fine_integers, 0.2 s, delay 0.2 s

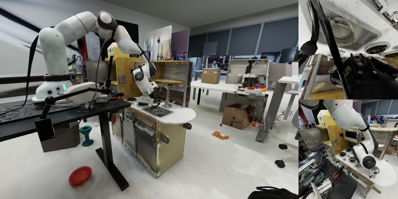R 619 -189 76, 62 30 -72, -46 89 -2, 32. Camera -49 -955 404, 60 74 -29, 78 -63 0
61857,-18941,7612,-5697,23180,2014,3234

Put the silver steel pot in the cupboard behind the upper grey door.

61198,-19689,5370,-5365,23409,2167,3139
